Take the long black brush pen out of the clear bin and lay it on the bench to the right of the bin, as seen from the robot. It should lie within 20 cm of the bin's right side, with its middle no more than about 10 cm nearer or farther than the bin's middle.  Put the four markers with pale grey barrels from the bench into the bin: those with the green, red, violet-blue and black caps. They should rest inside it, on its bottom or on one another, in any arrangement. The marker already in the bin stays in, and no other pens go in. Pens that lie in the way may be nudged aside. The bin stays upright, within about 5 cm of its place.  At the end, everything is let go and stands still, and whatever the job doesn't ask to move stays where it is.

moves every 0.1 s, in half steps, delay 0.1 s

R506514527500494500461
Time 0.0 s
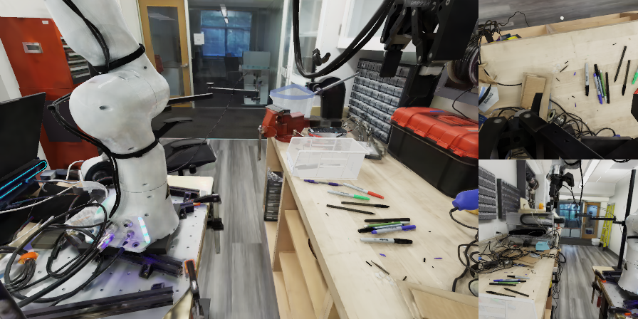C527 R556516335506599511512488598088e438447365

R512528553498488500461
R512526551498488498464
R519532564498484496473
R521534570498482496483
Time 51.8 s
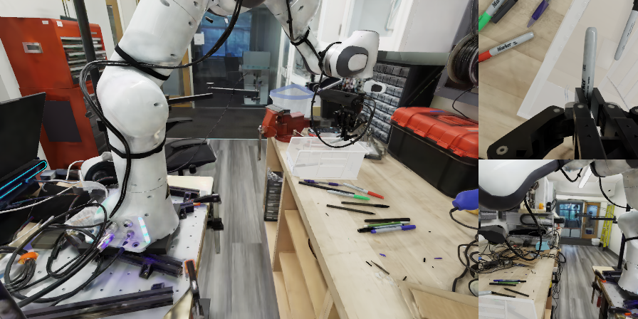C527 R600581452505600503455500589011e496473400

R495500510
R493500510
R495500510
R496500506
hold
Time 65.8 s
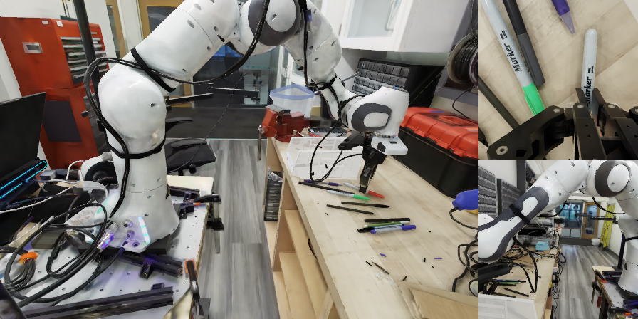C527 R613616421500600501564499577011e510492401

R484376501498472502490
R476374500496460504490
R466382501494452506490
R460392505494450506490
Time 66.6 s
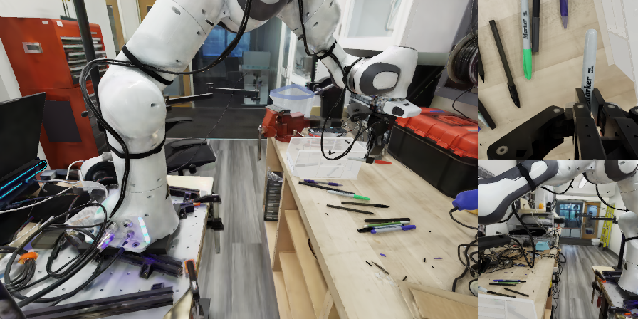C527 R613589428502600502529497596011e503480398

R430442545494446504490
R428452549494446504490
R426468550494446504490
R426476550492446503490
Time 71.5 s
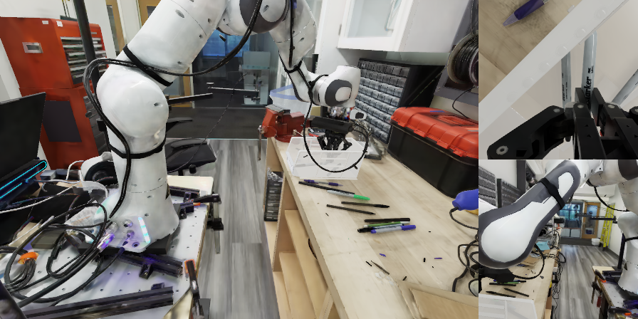C527 R593607457501600498428502570011e502484405

R508524503506494502490
R508522505506494502490
R506520504504494502490
R506520504504494502490
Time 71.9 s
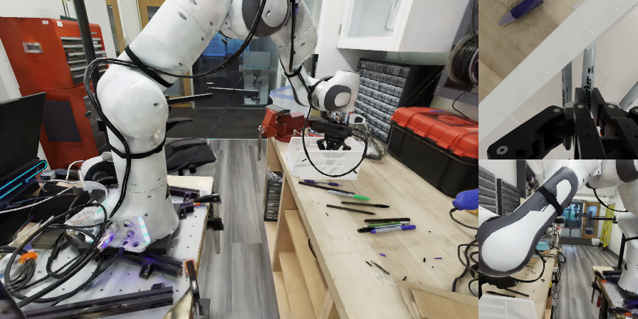C527 R593611456500600498428502569011e503486406

R506516504506494502490
R508512505506494500490
R506508504506494500490
R506506504506494502490
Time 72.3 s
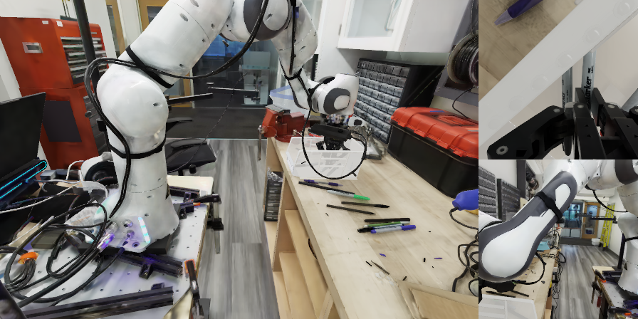C527 R593613457500600498428502569011e504487406

R504504502504494502514
R504502502504494502509
R504502502504494502509
R504502502504494502500
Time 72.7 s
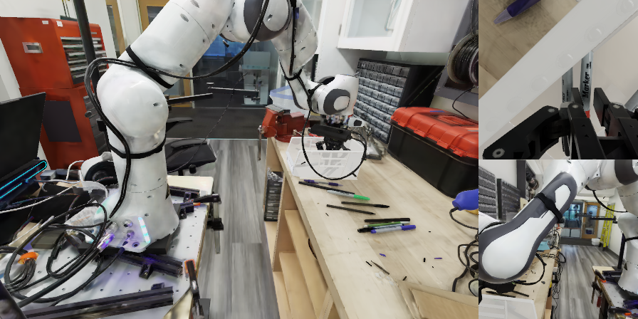C527 R593613457501600498427502569019e504487406

R504502502504496502500
R504502500
hold
hold
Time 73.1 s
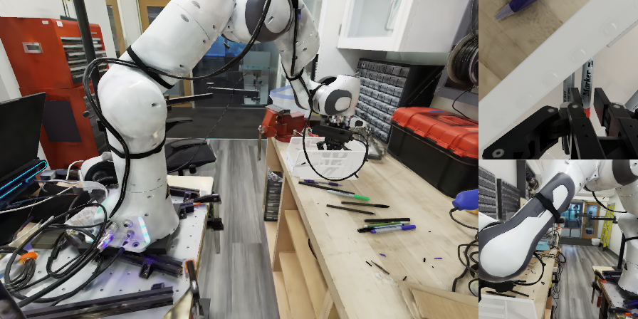C527 R594614457500600499426500567020e505488405

hold
R496500502
hold
hold
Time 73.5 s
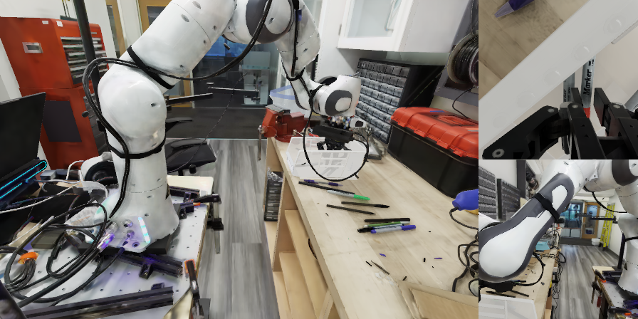C527 R594614457500600500426500567020e505488405

hold
R498472498
R498444498
R498406494500506500500
R495372490500510502500
R496348470500518502500
R500338454498524502500
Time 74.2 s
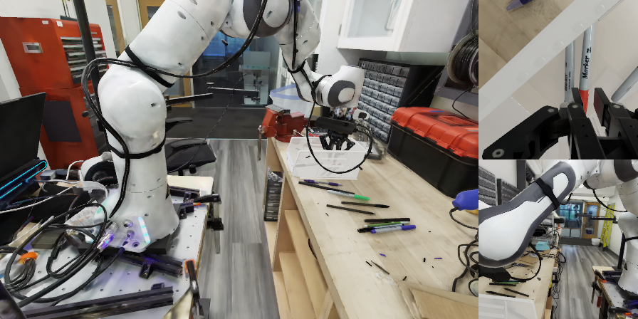C527 R596604458501600500426500568020e503484404

R506346428500528502500
R511360411500530504500
R512394403500528504500
R511424405502526504500
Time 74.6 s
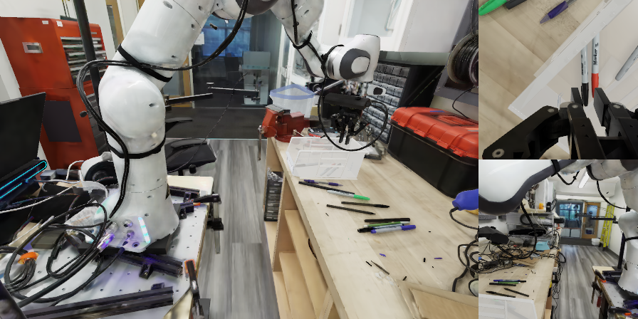C527 R601579447501600499434501575020e498475398

R511444411502524504500
R501466438502520504500
R501474438502518504508
R503476434502518504508
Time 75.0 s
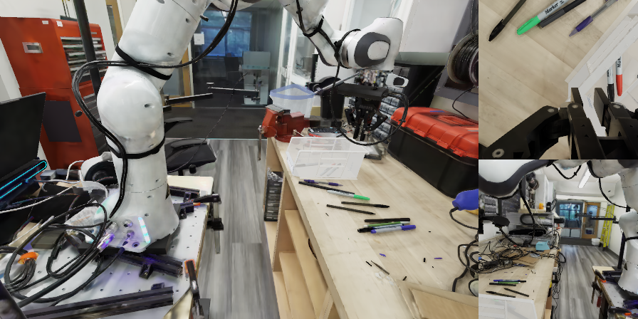C527 R605574436501600499440501580021e497472393

R510474423502520504506
R505476436502516504500
R507480432502516502500
R511484431502516502500
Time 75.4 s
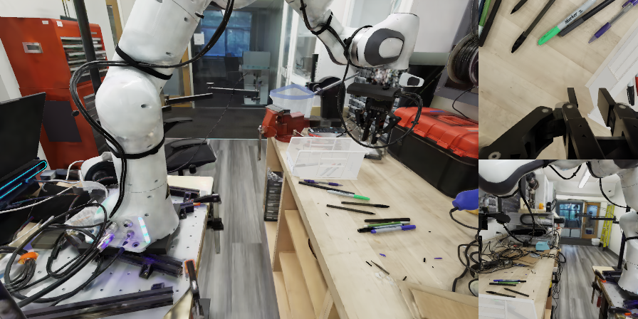C527 R608572425501600499446502584028e498471390

R516488421504518502500
R509488438504514504500
R513494435504514504500
R517500433504514502500
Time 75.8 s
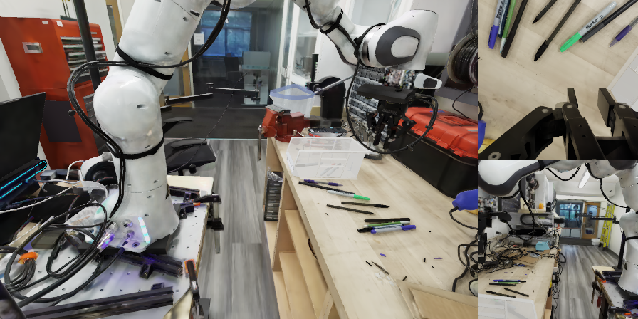C527 R612571414501600499452502588028e499471387

R524508426504514502500
R519508441504510502500
R523518440504512502500
R527524438502512502500
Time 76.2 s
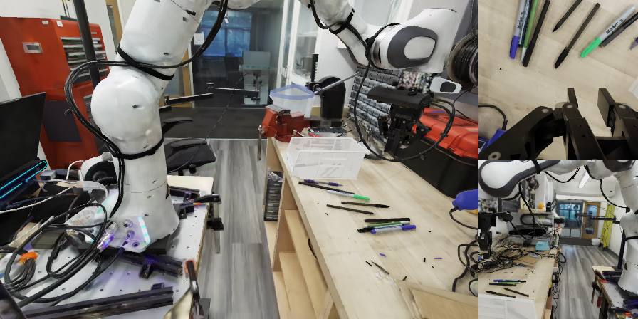C527 R615572402500600499458501591028e501472384

R531530430502514502500
R528526446502510500500
R530532446504512500500
R532538444504512500500
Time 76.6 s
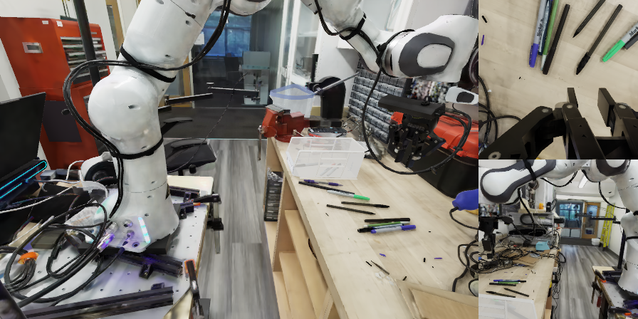C527 R618576393499600498463501593028e504474382

R535546436504514498500
R532538450504510498500
R532546452502512498500
R534554454502512496500
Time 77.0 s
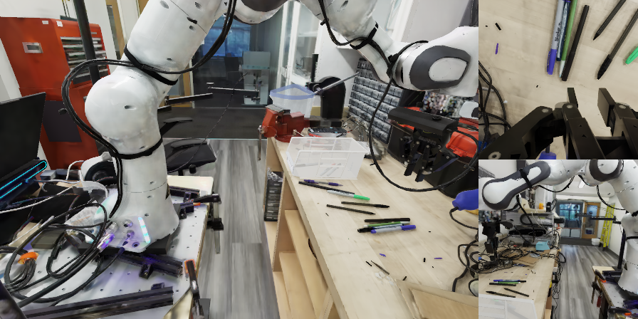C527 R620582384498600499468501595028e507478380

R534560454502514496500
R531552462502512496500
R526552472502512496500
R523546482502512496500
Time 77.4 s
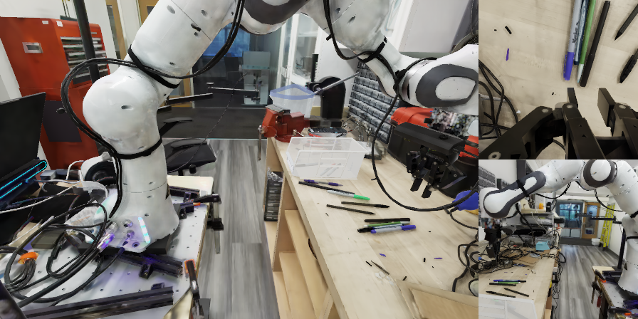C527 R623590377498600499473501596028e511483378

R519542489502510496500
R517538493502510496500
R517532493502510496500
R515524493502510496500
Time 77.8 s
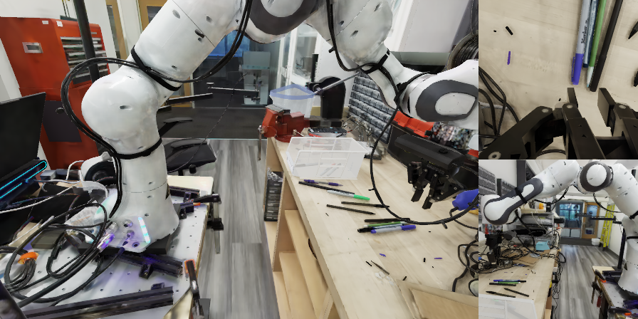C527 R624597375498600499475500597028e514487377

R515520493502512496500
R514518495502512496500
R514518495500512496500
R514518495500510496500
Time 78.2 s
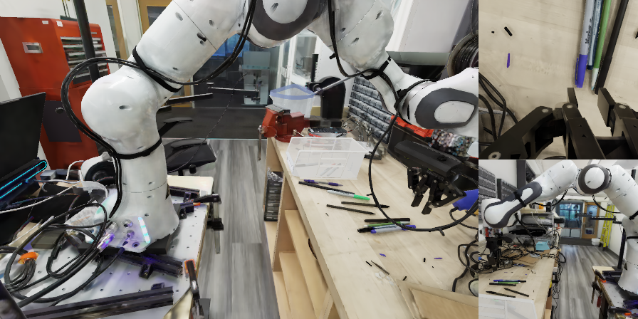C527 R625600374498600500476500597028e515489377

R512514497500510496500
R512508499500510496500
R510502499502510496500
R510500499502508496500
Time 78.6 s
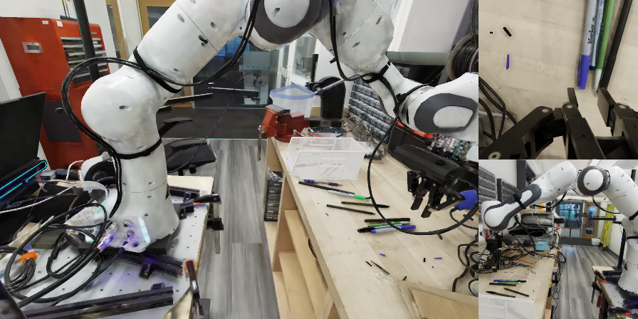C527 R625602374498600499477500597028e515490377

R510498499502508496500
R510498499500508496500
R508500499500506498500
R504500500
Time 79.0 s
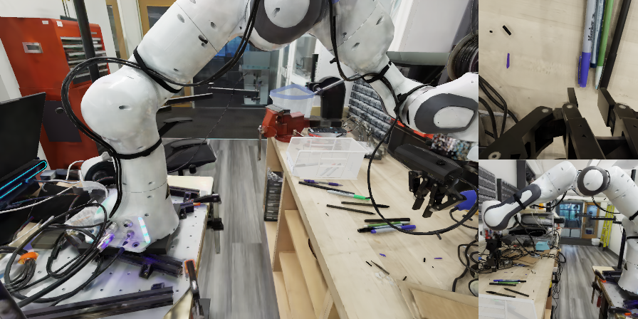C527 R626602374499600500479500598028e516490377

hold
hold
hold
hold
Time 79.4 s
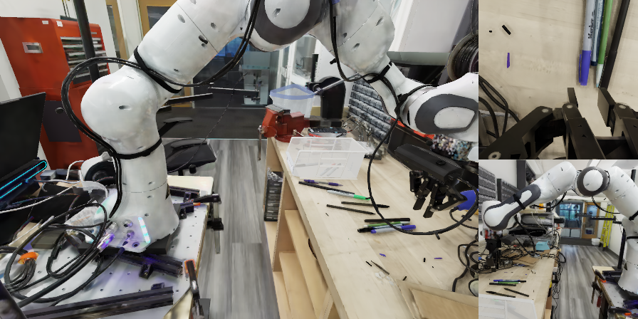C527 R626602374499600500481500598028e516491377

R500526502500502500500
R500552502
R500568502
R500576502
R502560502
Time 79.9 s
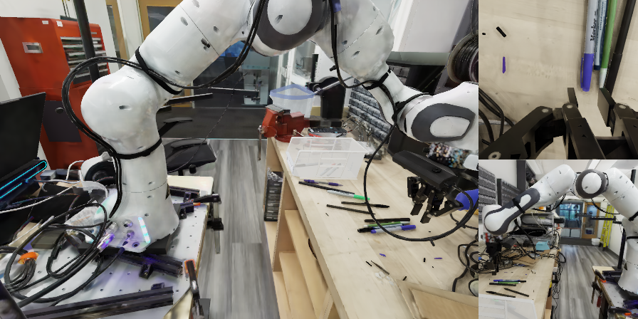C527 R626608374499600500482500598028e517493377

R504542504
R504526504
R504518506
R502510506
